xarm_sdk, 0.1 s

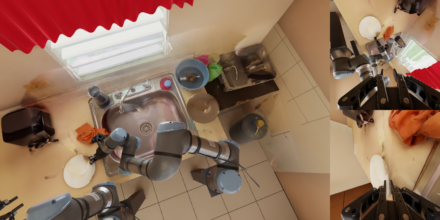R 353 384 213, -21 77 -60, 15 -58 -80, 15. L 245 571 586, 38 -78 -49, 86 9 51, 35. Camera 173 -26 1395, 28 -10 -95, -34 -94 0
right.set_servo_cartesian([353.5, 383.7, 213.5, -127.0, 0.5, 15.0])
right.set_gripper_position(150)
left.set_servo_cartesian([244.8, 571.3, 586.2, 134.2, 45.1, 60.2])
left.set_gripper_position(338)

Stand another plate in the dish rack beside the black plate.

right.set_servo_cartesian([355.1, 377.1, 229.3, -127.0, 0.5, 15.0])
right.set_gripper_position(0)
left.set_servo_cartesian([244.6, 571.4, 586.1, 134.1, 45.2, 60.2])
left.set_gripper_position(342)
